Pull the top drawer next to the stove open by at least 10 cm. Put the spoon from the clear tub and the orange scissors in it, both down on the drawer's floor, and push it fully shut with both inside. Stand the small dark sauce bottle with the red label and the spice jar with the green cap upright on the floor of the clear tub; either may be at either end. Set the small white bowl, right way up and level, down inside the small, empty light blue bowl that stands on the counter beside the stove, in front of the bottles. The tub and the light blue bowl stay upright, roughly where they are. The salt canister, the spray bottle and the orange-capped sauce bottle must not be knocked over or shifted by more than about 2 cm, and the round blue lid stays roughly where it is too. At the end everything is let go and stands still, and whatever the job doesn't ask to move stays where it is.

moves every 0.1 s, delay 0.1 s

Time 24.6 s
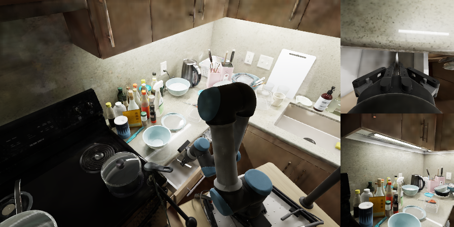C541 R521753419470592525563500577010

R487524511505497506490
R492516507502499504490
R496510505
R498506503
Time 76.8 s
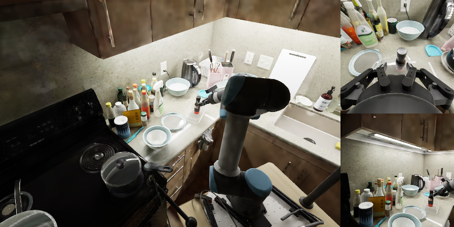C541 R555698509450568554573499568061

R400484447497470494500
R389488450497468494500
R382490454497467494500
R379493462498468494500
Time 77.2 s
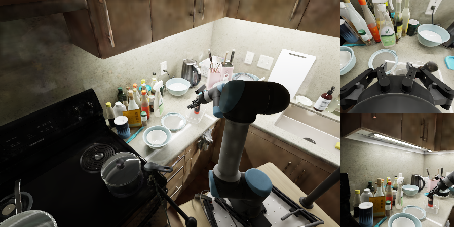C541 R532694497442572539555499584061

R378496469498469494500
R379499477498471495500
R380502484498473495500
R388504489498476495500
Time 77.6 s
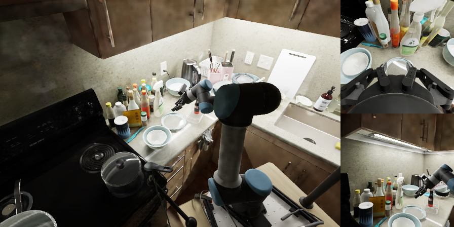C541 R503693489438575522531498595061

R396505492498478496500
R412505495498482496500
R425505496498484497500
R444504498499488497500
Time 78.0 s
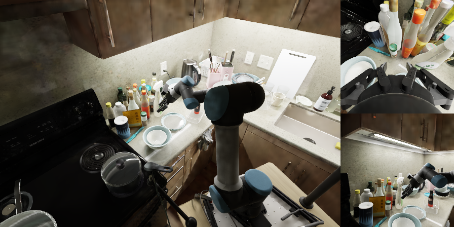C541 R478693487438578509513499599061

R459504499499491498500
R474503499500495499500
R485502500500497499500
R492502500
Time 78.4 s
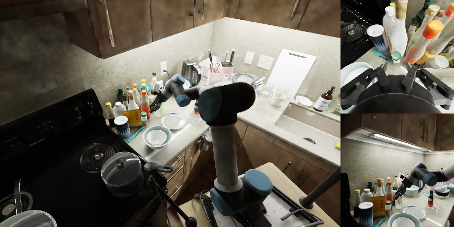C541 R467694487438579503505500600061

R496502501
R498502501
R499502501
hold
